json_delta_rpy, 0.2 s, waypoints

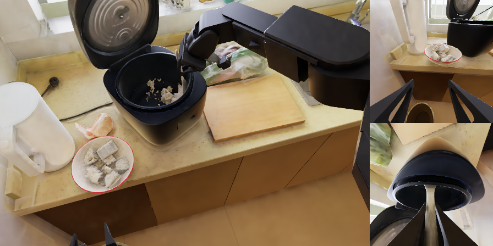R 649 -69 224, 20 39 -90, -94 35 -6, 16. L 307 253 89, 97 7 -24, 7 -100 0, 70. Camera 113 71 773, 54 -15 -83, -27 -96 0

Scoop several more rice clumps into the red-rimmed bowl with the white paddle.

{"right": {"position": {"x": -0.3, "y": 0.4, "z": -8.6}, "rotation": {"roll": 0.1, "pitch": 0.2, "yaw": 0.0}, "grip": 0.00}, "left": {"position": {"x": -0.1, "y": 0.1, "z": 0.0}, "rotation": {"roll": 0.0, "pitch": 0.0, "yaw": 0.1}}}
